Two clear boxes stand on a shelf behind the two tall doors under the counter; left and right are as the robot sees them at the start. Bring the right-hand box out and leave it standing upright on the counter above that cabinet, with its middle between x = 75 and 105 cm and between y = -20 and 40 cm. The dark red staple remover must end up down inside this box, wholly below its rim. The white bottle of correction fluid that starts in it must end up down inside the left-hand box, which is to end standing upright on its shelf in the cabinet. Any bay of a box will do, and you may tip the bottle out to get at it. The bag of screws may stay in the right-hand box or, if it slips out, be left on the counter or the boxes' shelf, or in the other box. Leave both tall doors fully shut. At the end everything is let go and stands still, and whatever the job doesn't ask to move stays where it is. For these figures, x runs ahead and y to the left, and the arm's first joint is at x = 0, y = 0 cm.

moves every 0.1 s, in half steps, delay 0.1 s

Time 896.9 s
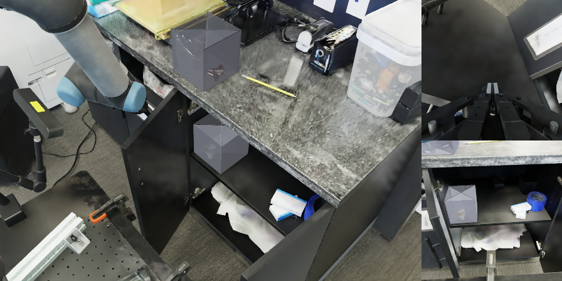C547 R454715475547588503492501600001

R534496483
R525496488
R528498489
R530498490
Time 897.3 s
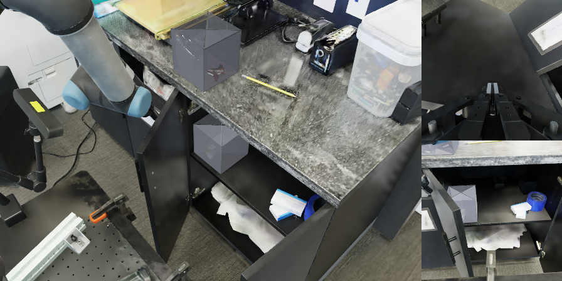C547 R458715473547588503492500600001

R536500486
R536502486500498500499
R530504488
R530506488500492500499
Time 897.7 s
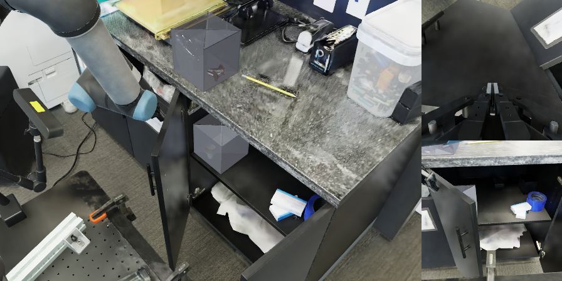C547 R464715471547588504492500600001

R529506486500488500499
R533508485500486500499
R533508485500482500499
R534510487500478500499
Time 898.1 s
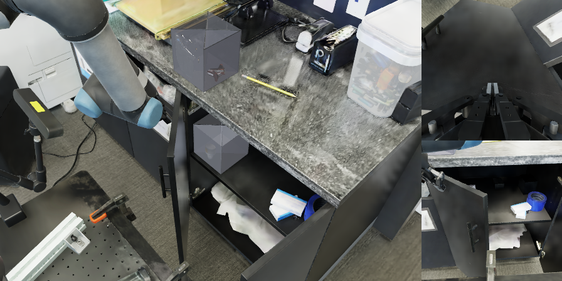C547 R468716470547588507485500599001

R533510485499474498499
R527508487499482498499
R527508487499482498499
R528508489500480500499
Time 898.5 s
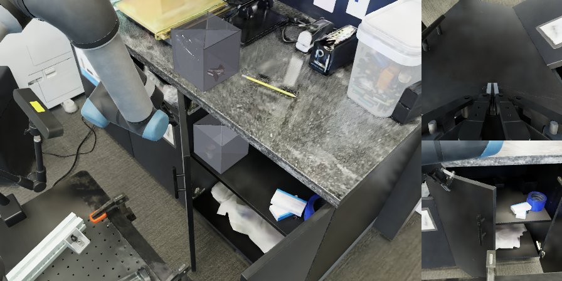C547 R473718468546588514470500595001

R534510487500474500499
R528508489500480500499
R530508490501484497499
R530510490501486497499
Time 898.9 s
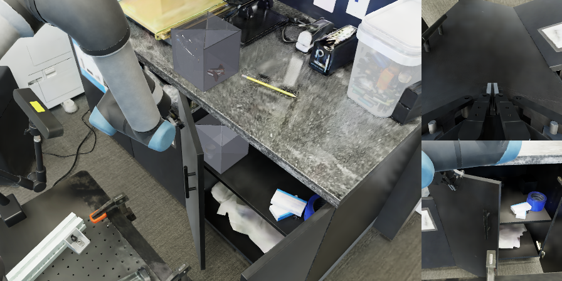C547 R478719467544587521457500590001

R534510489501484497499
R530508490500486500499
R530508490501490497499
R532508488503492497499
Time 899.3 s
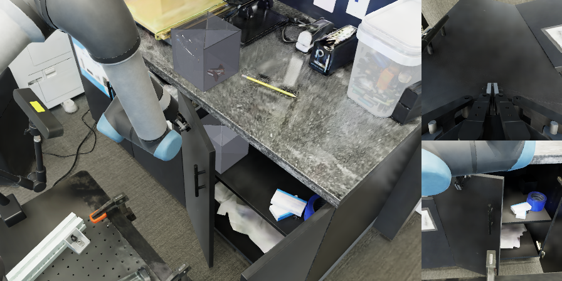C547 R483720466543586526449500586001

R534510487504492494499
R536508488503492495499
R530508490503494495499
R530506490503496495499
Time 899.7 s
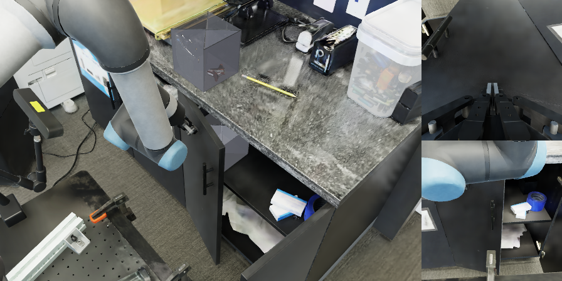C547 R489722464544585530444500583001

R530506490506496494499
R534506489506496492499
R536506486506496492499
R536506486506496492499
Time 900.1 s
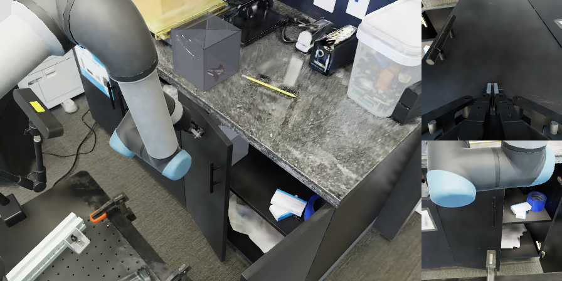C547 R494723462547582534442500581001

R534506489506496494499
R532506490506496494499
R530506490504498494499
R526506490504498494499
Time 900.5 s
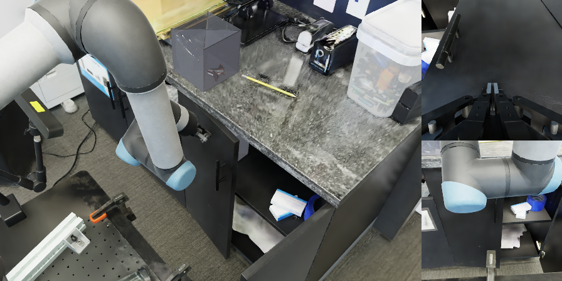C547 R499724461550578538439500579001

R523504493504498494499
R521504493504498494499
R522502495
R521502493503500497499
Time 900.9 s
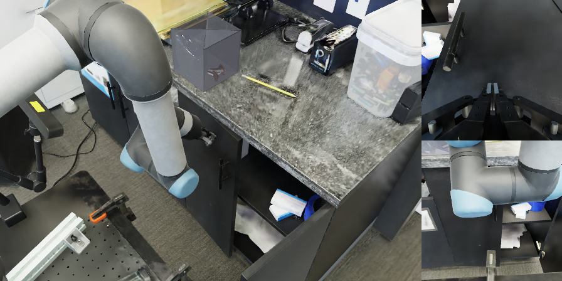C547 R502725460552576540438500579001

R519502494
R517504494503500497499
R515502495503500497499
R515502495
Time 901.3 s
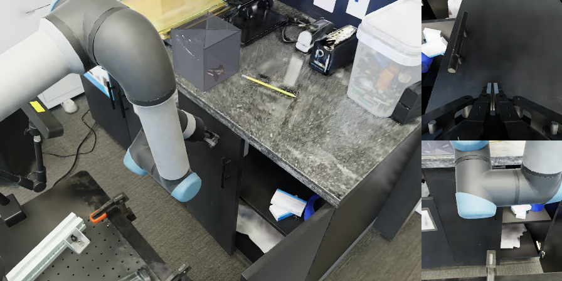C547 R505725459553574542438500578001

R513502496501498497499
R513502496
R513502496501500497499
R511500496
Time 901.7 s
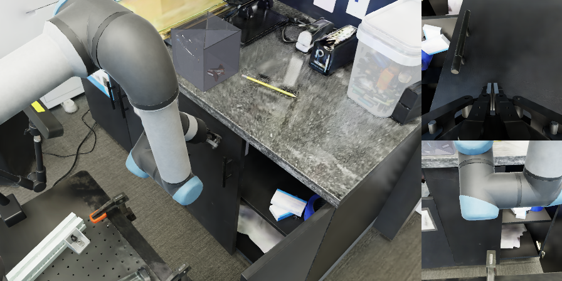C547 R507726459554573543437500578001

R511500496503500497499
R511500494
R511502494
R509502495
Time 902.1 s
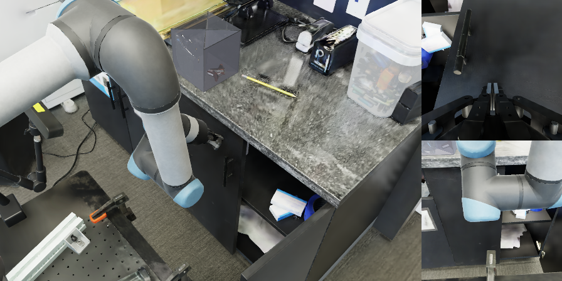C547 R508726459555571544437500578001

R510500497
R510500497501500497499
R511500496
R511502496
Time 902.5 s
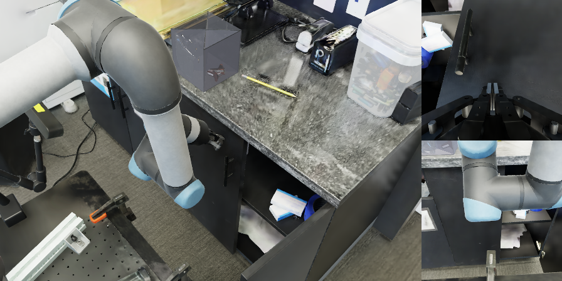C547 R509726459555571545437500578001

R511500496
R510500497502500499499
R507500496
R507500496
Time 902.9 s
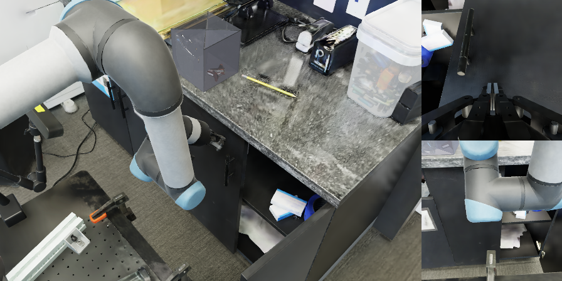C547 R510726458555570545437500577001

R507500496
R507500496
R507500496
R505500496
R500500500
R500500500
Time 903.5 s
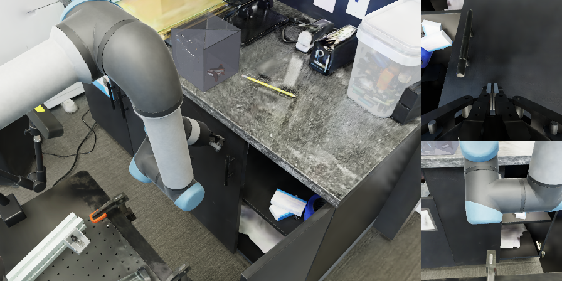C547 R509727458555570546436500577001

R492502501
R496502499
hold
hold
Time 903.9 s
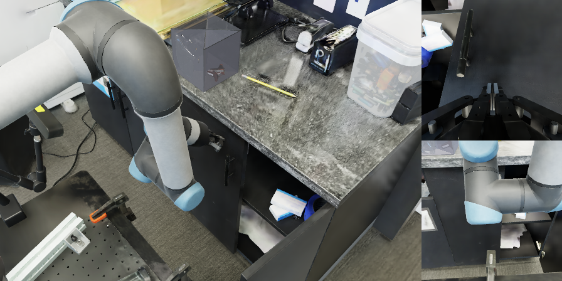C547 R509727458556570545437500578001

R508494485494498500499
R528478443474496498499
R547454386451494497499
R554434340436492497499
R541424321434488502499
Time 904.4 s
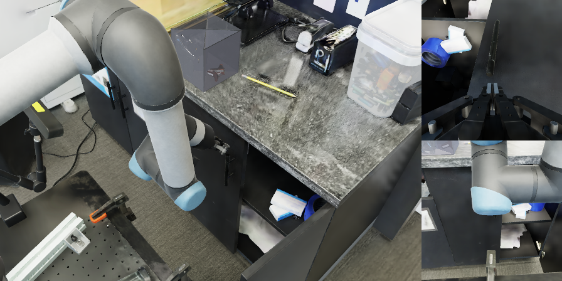C547 R513723445555577532435516574001

R525430335441488506499
R511448385458490507499
R506472446482496502499
R506488487
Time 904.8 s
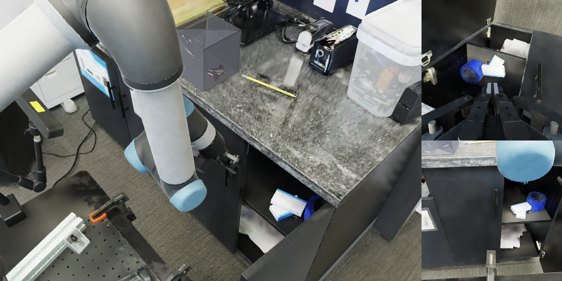C547 R517713418550586508429536560001

R506492500
R504496499
R501496497
R504496499
R504496499
R502496499
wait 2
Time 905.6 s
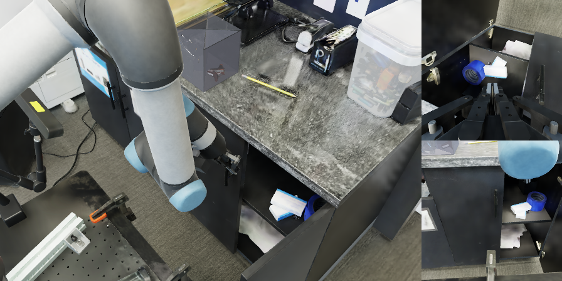C547 R517712417551586507429537560001

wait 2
R513496489496498501499
R544492461488498502499
R583482417477494505499
R613474373466492511499
R626464338461490517499
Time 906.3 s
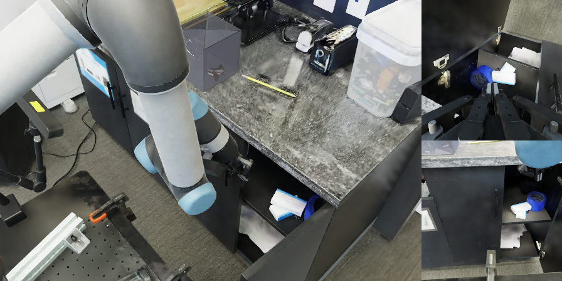C547 R527710408549587500427541555001

R626458317460490519499
R611454309463488522499
R588456323467488523499
R562462352477490520499
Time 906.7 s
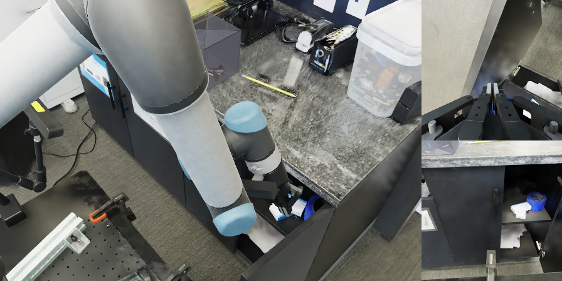C547 R548703375538591481418542539001

R538474404485494513499
R518488457494498506499
R505496490
hold
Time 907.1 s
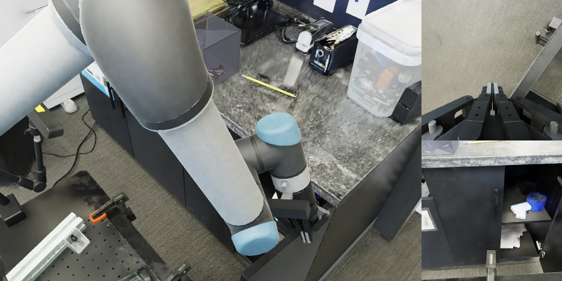C547 R555699359531591474414539532001

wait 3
R503506501501496504499
R503520501502486514499
R504538501504474526499
R503554501507462535499
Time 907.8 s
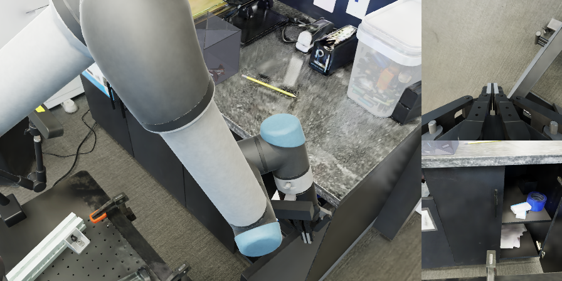C547 R555700359528593477410534528001

R503560501513456540499
R498558501517454539499
R496550501518458536499
R494540502515466529499
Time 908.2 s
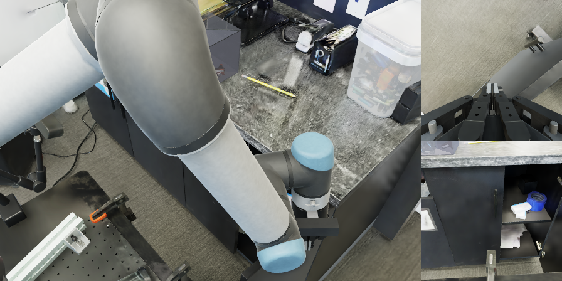C547 R556709359510599490401510503001

R494526502512478519499
R494516500505490509499
R496510499
R496510499
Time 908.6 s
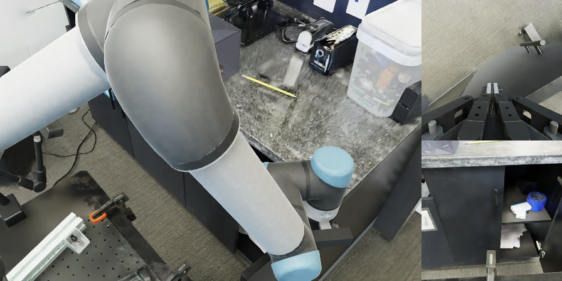C547 R556712359501600496400500491001

R496510501
R494510502
R496506501
R498504501
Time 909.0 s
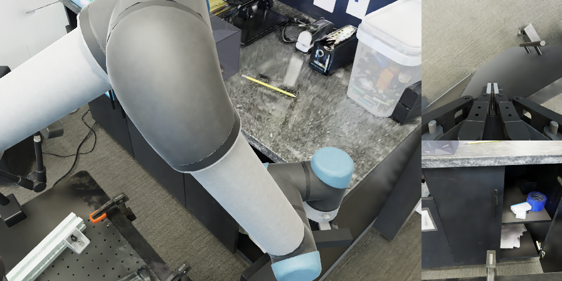C547 R556713359500600496400500491001

hold
hold
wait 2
R493500511
R486500521502500499499
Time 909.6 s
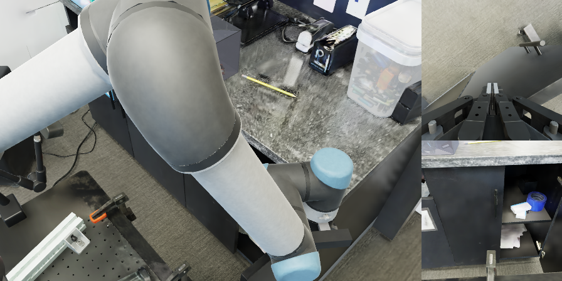C547 R555713359500600496400500491001

R479500528
R481496527504500499499
R484496530504500501499
R487494531506500500499
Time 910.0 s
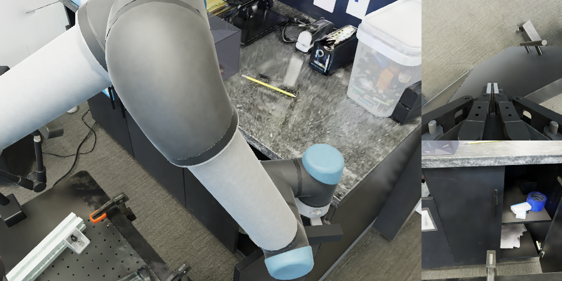C547 R552714364500600498400499491001

R488494533508502499499
R485494532508502499499
R487494531508500499499
R487492531508500499499
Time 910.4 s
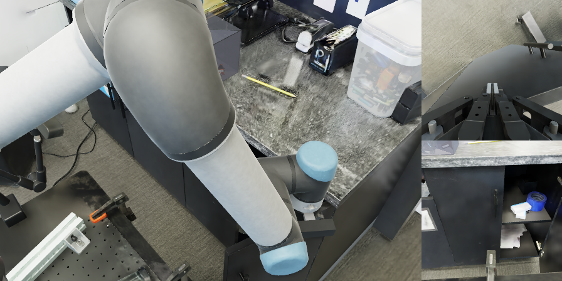C547 R549714368499600502400499491001

R491492524506500498499
R493492525506500500499
R495492529508500499499
R493492536511500501499
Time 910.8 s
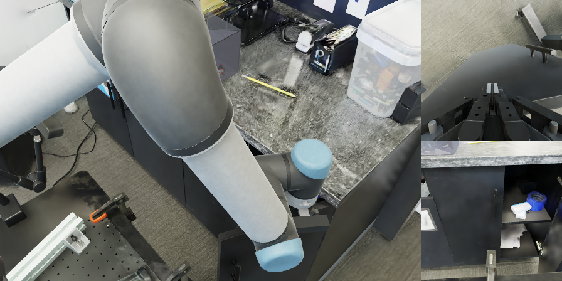C547 R547714373499600507400499491001

R493494536510500499499
R492494534510500499499
R493496532510500499499
R491498532511504501499
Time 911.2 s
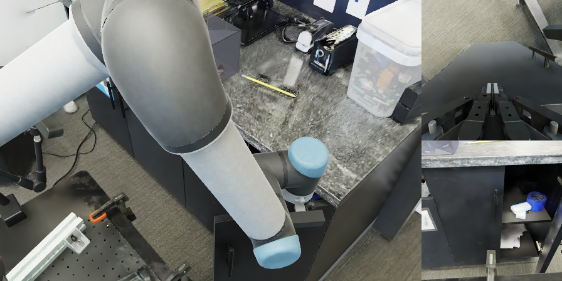C547 R545714379499599513400500491001

R492498534513508500499
R492500528511508501499
R492502528511512501499
R490504528511518501499
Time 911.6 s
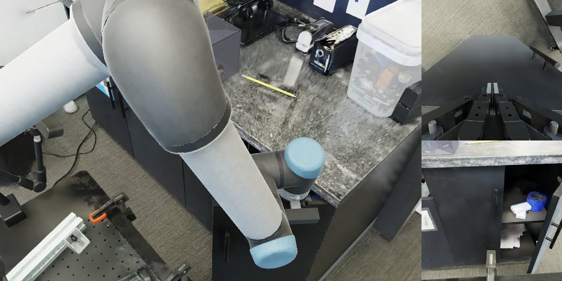C547 R544714384499598520400500495001

R490506533513524500499
R491504524510518499499
R491506524510518499499
R490506528510522499499
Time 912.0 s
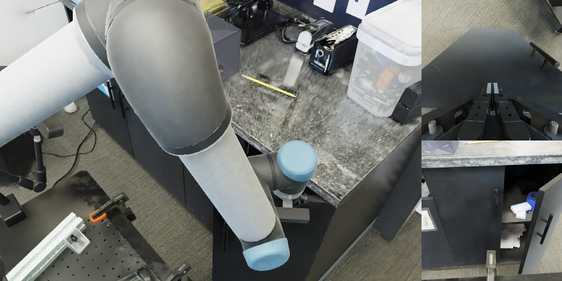C547 R543715389502596527400500507001

R489508531513528500499
R490508533512528498499
R489508531514526498499
R490510533511526496499
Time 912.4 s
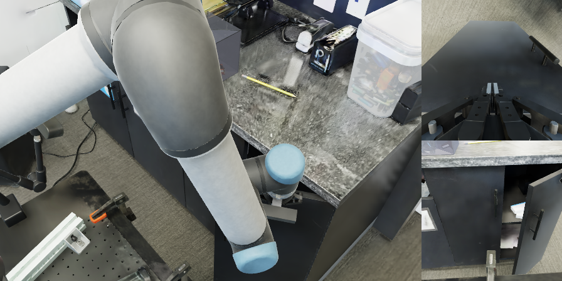C547 R542716394508594533403500524001

R490510533511524496499
R490510533511522496499
R491508532513520496499
R492508528511518496499
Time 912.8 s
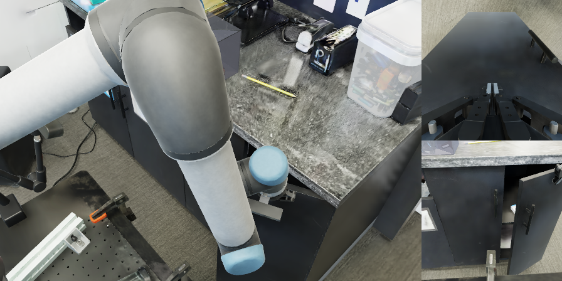C547 R541717400516591539408501538001

R493508530510516497499
R491510530510514497499
R491510532511512494499
R493510532511512494499
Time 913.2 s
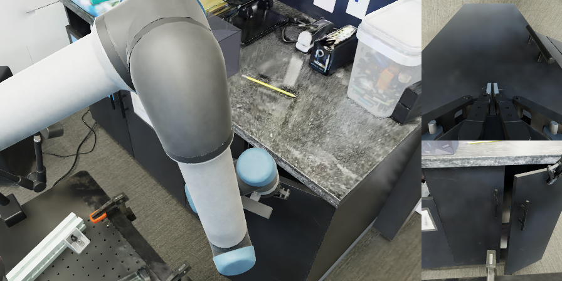C547 R540719405522588542411500546001

R494510533511514494499
R495506525508510498499
R495506523507508496499
R495506525507506496499
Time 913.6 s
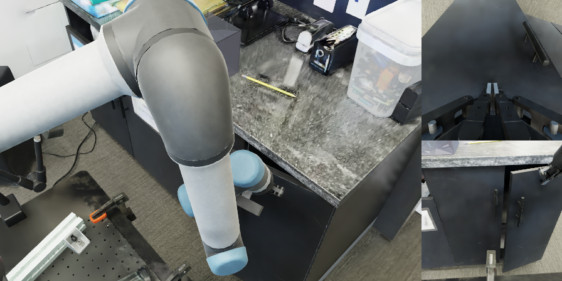C547 R539720410529584546415500553001

R494510533508510493499
R494510533508510493499
R495510531508510493499
R497510528507508496499
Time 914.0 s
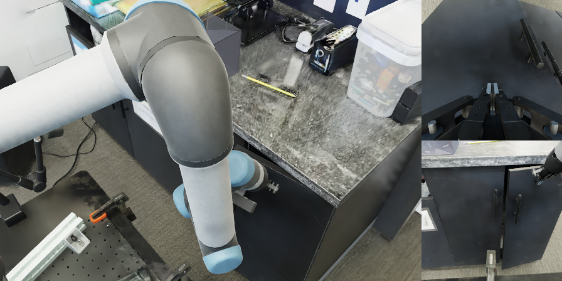C547 R538722415535581548419500558001

R496508527507508496499
R497506524505506496499
R498506521505506496499
R498506520505506496499
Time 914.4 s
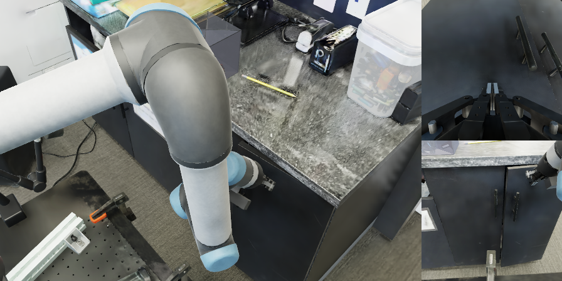C547 R537724420539578550421500562001

R498506520505506496499
R499504517503504497499
R500504515503502497499
R500504513503502497499
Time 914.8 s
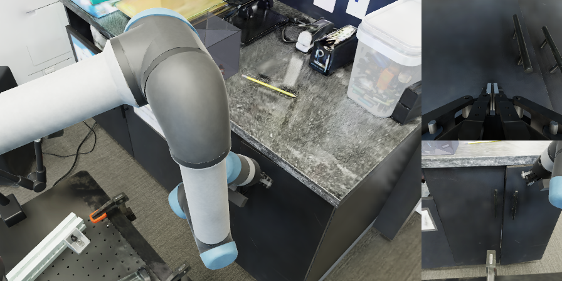C547 R537725423542575550423500564001

R498504513503504497499
R498502513
R499502511502504499499
R501502508
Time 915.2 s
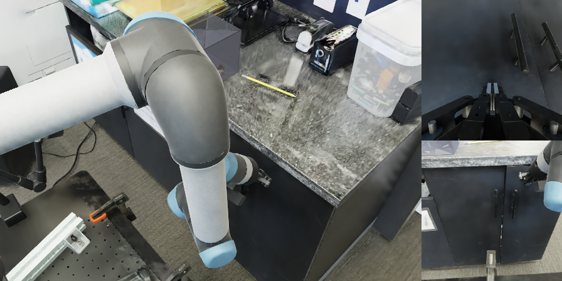C547 R537725425544574551424500565001

R501502508503502497499
R499502509
R498502507
R498502507502502499499
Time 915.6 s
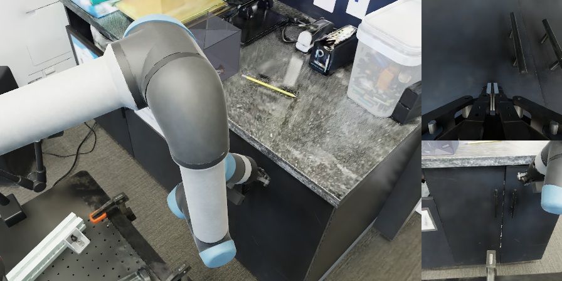C547 R537726427546573551425500566001

R500502506
R500502506
R500500506
R500500506502502499499
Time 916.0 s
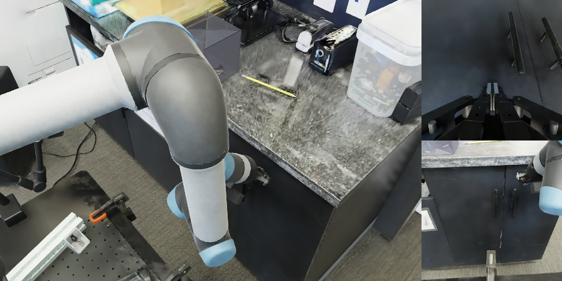C547 R537726428546572552425500567001

R500502506
R500502506
R500502506501502497499
R500502506
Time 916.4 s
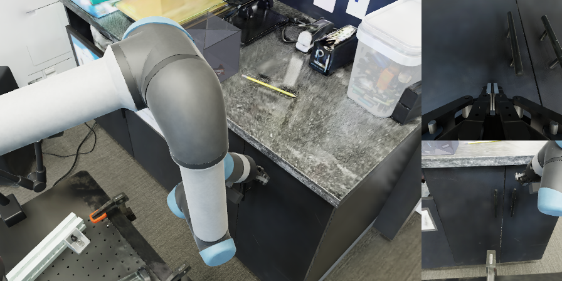C547 R537726428547571552426500567001

R499502504
hold
R500500500
R500500500
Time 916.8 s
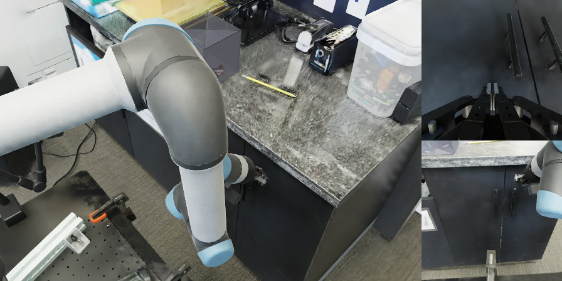C547 R536727428547571552426500567001

hold
hold
hold
hold
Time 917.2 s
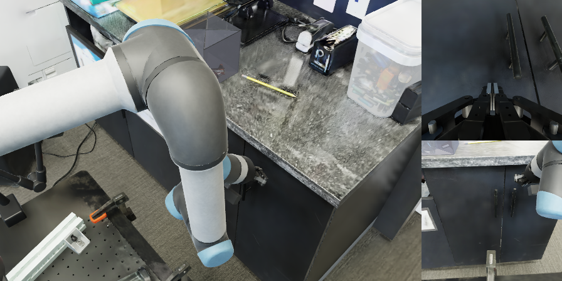C547 R536727428548571552426500568001

R492492496
R469472487
R435444475
R406412463500502500499
R384390453500504500499
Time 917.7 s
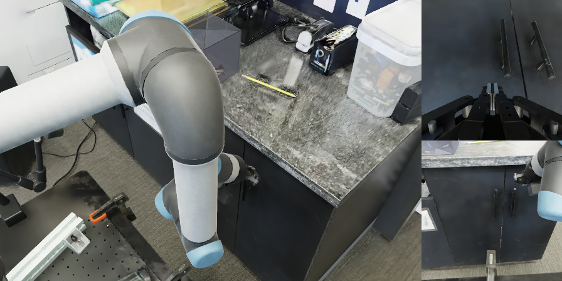C547 R528722425547571552426500568001

R372376449
R372376447501504497499
R381382450
R402402458501504497499
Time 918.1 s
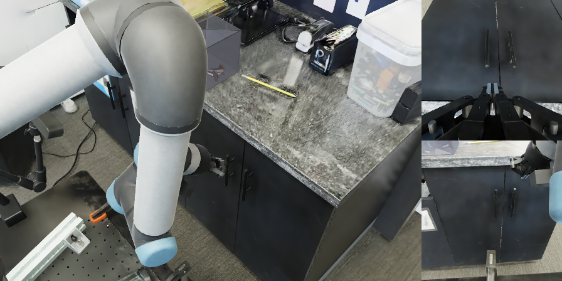C547 R504701415549571551428500569001

R437434474
R474468490
R496488499
R503494501
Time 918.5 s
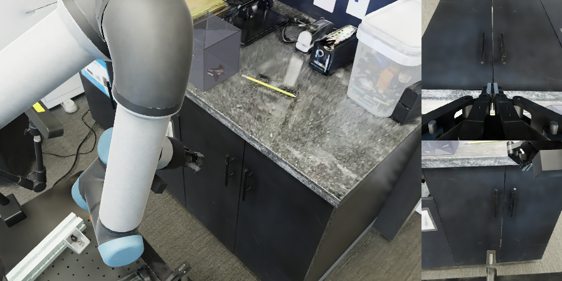C547 R493691410550571550429500570001

R503494501
hold
hold
hold
